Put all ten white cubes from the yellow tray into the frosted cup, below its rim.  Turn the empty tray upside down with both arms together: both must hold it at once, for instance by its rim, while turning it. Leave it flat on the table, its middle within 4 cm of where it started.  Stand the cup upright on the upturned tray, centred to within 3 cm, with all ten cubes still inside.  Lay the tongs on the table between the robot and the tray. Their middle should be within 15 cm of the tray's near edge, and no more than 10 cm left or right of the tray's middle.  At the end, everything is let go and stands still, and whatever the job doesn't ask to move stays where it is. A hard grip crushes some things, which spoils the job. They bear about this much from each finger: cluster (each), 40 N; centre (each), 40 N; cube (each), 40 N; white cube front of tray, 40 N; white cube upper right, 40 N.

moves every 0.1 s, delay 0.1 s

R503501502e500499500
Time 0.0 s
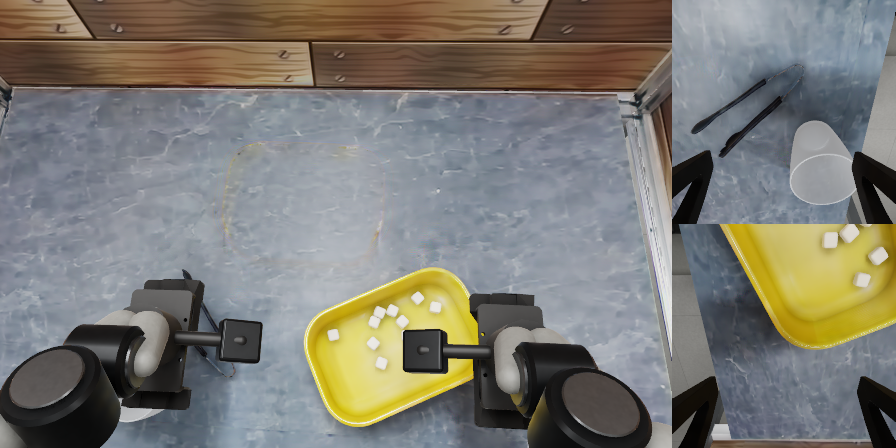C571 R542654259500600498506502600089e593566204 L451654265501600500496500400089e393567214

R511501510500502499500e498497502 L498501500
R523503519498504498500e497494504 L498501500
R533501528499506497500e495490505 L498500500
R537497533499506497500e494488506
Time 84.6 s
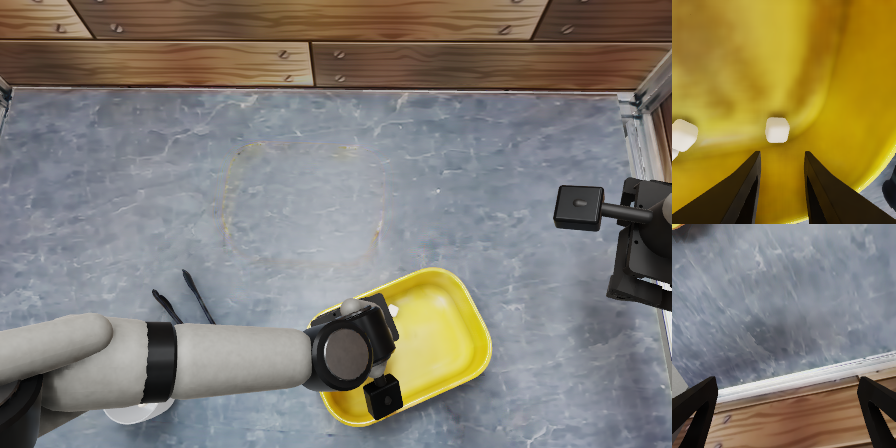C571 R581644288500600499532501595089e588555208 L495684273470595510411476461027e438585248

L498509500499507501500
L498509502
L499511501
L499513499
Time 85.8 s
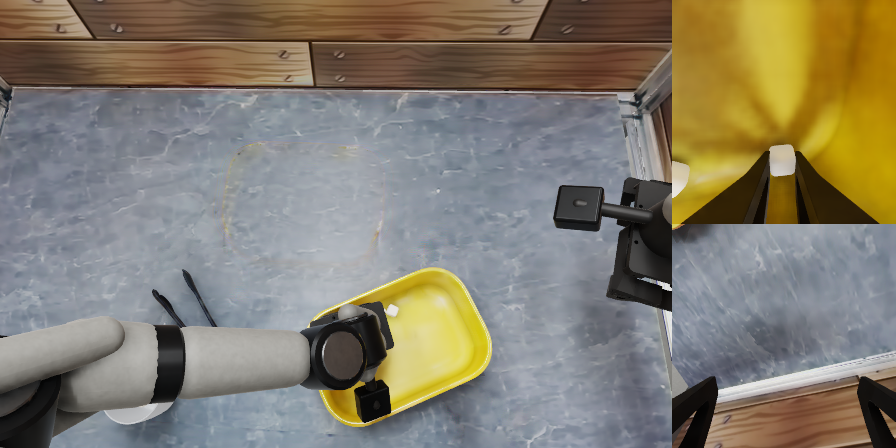C571 R581644288500600499532501595089e588555208 L494691273471595512408475469015e439588248

L499500500500500500495
L499500500500500500495
L502486499500500500505
L504471498
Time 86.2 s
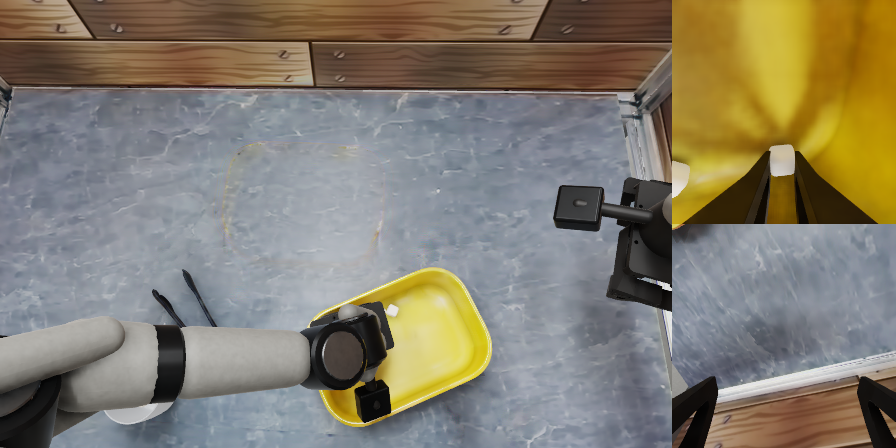C571 R581644288500600499532501595089e588555208 L495690273471595512408475469015e438586248

L507452499
L506442503
L504442505
L501448504
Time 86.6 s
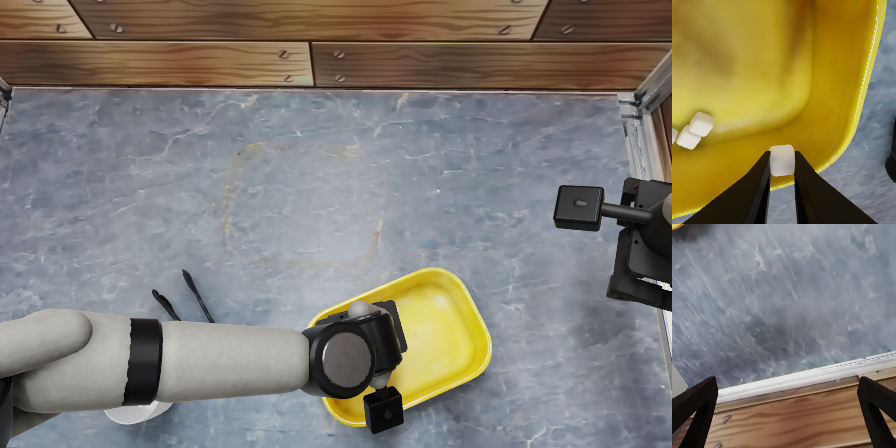C571 R581644288500600499532501595089e588555208 L498670271471595512408476471015e436576248

L497471502
L498489503e500488499
Le502495500
hold
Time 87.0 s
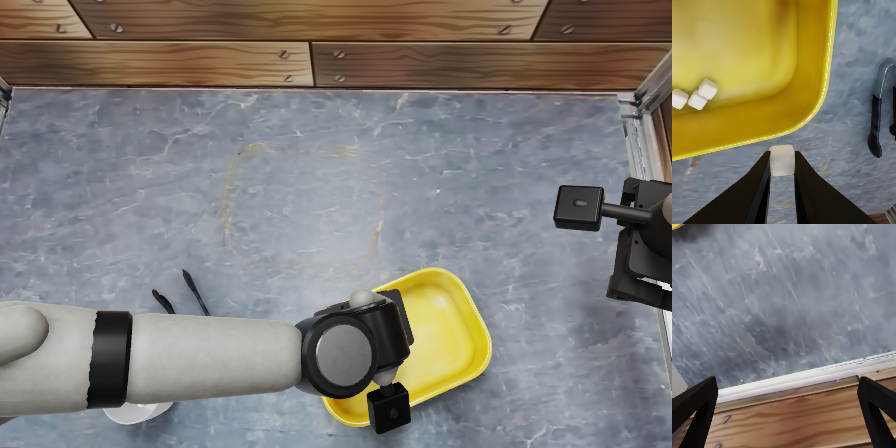C571 R581644288500600499532501595089e588555208 L497663271470595512408475469015e434570247

L502498501
L502498500
L502498500
hold
hold
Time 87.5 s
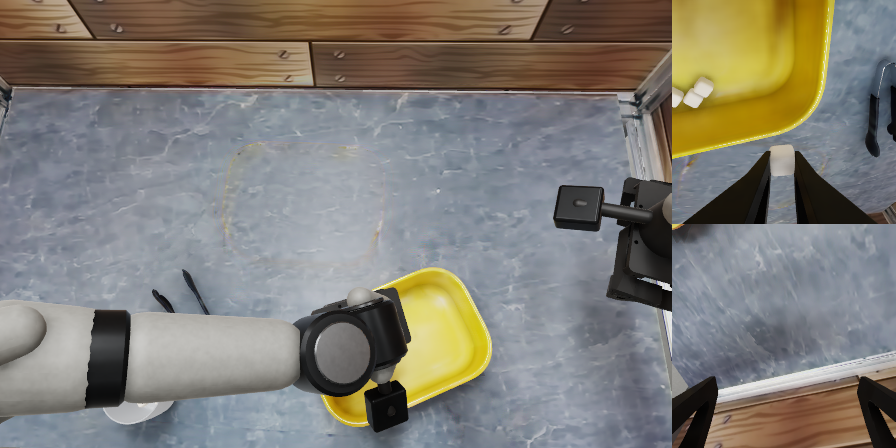C571 R581644288500600499532501595089e588555208 L497663272470595512408475469015e434569247

hold
L498501500e498500499
L491503502500499499500e491500497
L480505505499498497500e481499492
L467507506498496495500e470499487
L457509505498495493500e462498481
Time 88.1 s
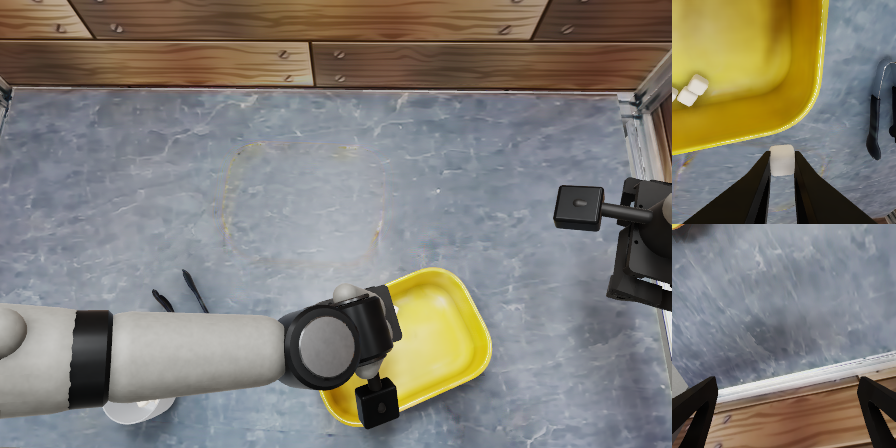C571 R581644288500600499532501595089e588555208 L491664273474596510408478468015e428568244

L451508503498494491500e458497475
L445508500498494491500e456495469
L440507496498493490500e456494464
L439505490498492489500e458492458
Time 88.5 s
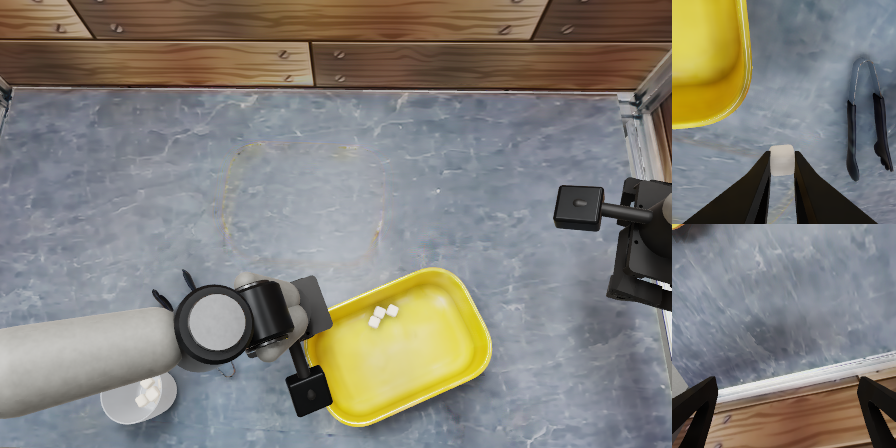C571 R581644288500600499532501595089e588555208 L472667273487599505408490462015e412566234

L439502485498491490500e461489454
L440499480499490490500e467487451
L444496476500490489500e472485448
L448493473500491490500e478484448
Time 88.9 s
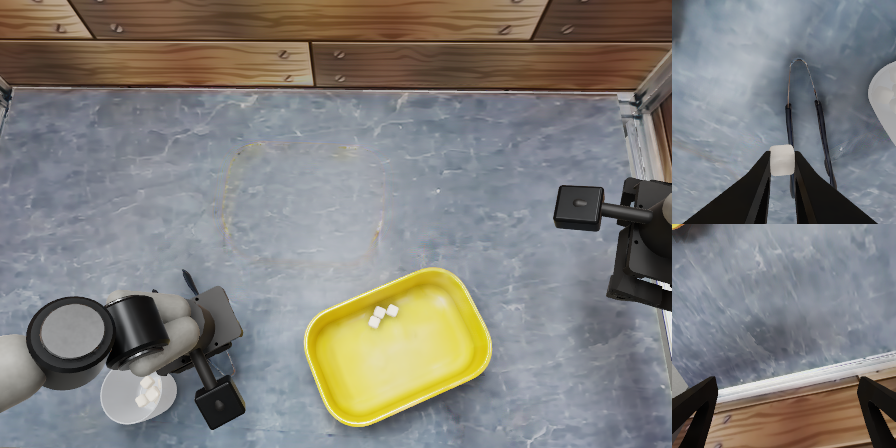C571 R581644288500600499532501595089e588555208 L450667267503600502412504452015e399561217

L453491472500491491500e485483451
L460490472500492492500e491483456
L467490474500493494500e495484461
L474490477501494495500e498486467
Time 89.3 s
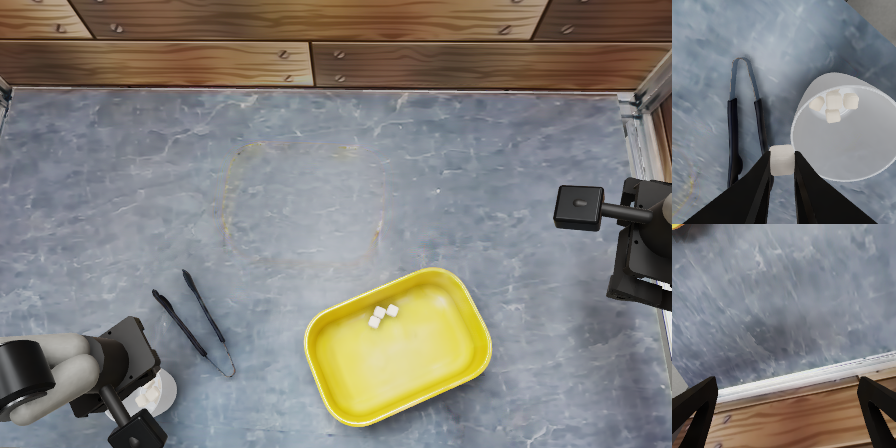C571 R581644288500600499532501595089e588555208 L435662257516599503419514443015e393555200

L481492483501495497500e500489476
L487496489500497498500e500494485
L495499494e500498494
L498501497
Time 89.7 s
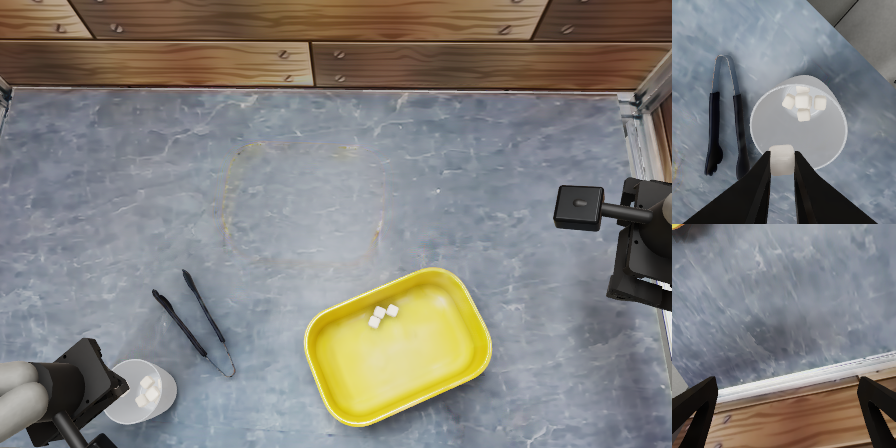C571 R581644288500600499532501595089e588555208 L430660253519598504423518439014e392552193

L499500498
hold
L499501499
L498501498
L499500499
hold
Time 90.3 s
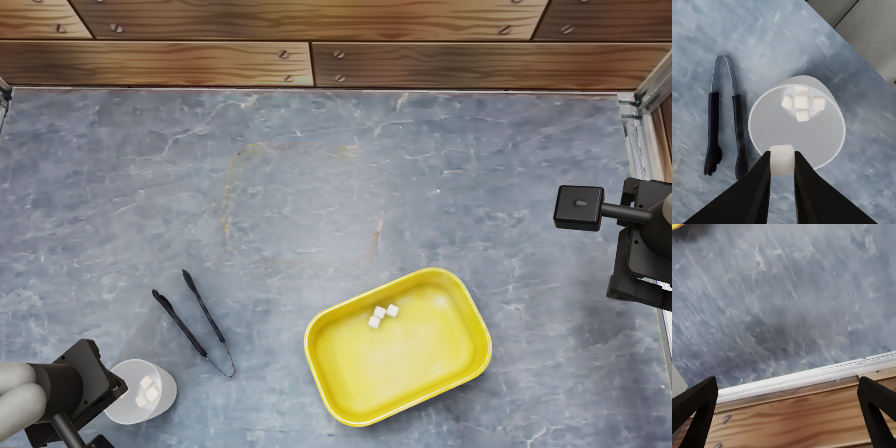C571 R581644288500600499532501595089e588555208 L429660253519598504423518439014e392553193

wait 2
L501512500
L502524500
L505533500
L507536499
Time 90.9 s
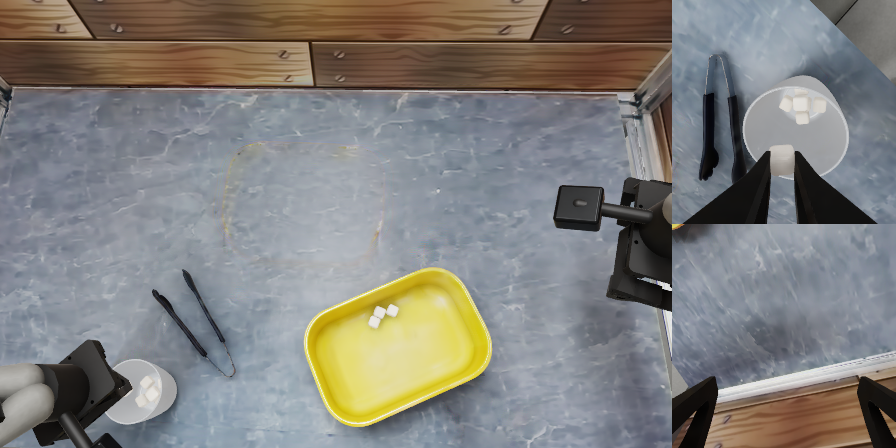C571 R581644288500600499532501595089e588555208 L430667253519598505422518440014e392556196

L507533499
L507528499
L505518499
L503510500
